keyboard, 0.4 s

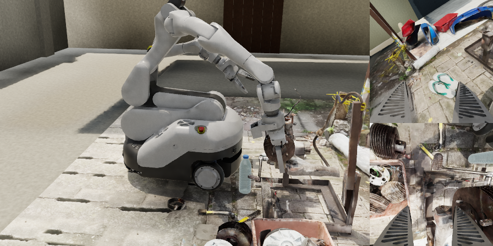R 403 714 1470, 26 96 13, 11 -16 98, 103. L 393 591 2282, 79 60 -13, -45 41 -79, 119. Base. Camera 1056, 0 34 94, 100 0 0

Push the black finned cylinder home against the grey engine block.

R> d3 r4 w10 i1 z2
